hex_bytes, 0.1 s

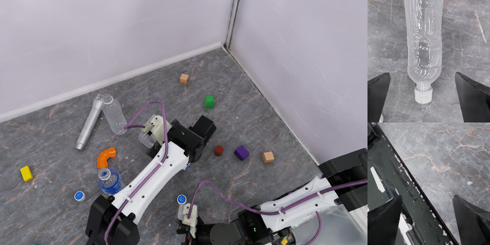R -18 782 66, -91 42 1, 15 31 94, 68. L -37 757 337, -44 76 47, 61 -14 78, 85. Camera 848, 0 86 51, 100 0 0

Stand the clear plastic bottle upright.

8008008008008008003497FE801826800800800001
